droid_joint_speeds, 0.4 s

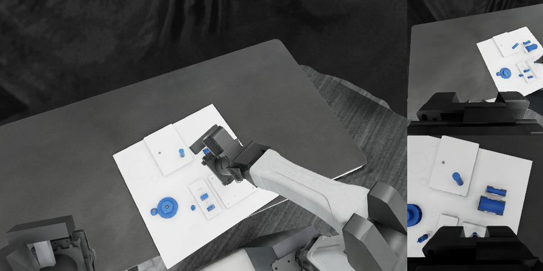R joints 19 94 58 -32 0 0, 302 -142 37, 35 13 -93, 34 -94 0, 9. L joints 1 62 61 -56 9 13, 239 236 173, 55 -15 -83, -26 -97 0, 30. Camera 147 0 762, 38 -18 -91, -43 -90 0

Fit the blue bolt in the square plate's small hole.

[0.01, -0.18, -0.27, 0.30, 0.02, 0.00, 1.00, 0.00, 0.00, 0.00, 0.00, 0.00, 0.00, 0.57]
